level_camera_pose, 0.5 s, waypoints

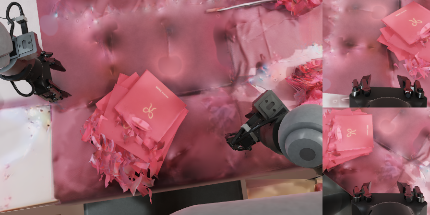R 169 945 189, -21 95 23, 72 -1 69, 64. L -220 958 294, 32 95 8, 25 0 -97, 64. Camera 1076, 0 97 24, 100 0 0
R542736297479595523572499569064 L445740324532595508525500403064

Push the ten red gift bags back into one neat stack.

R529747292483597515563499578030 L451751330524597496490498401030
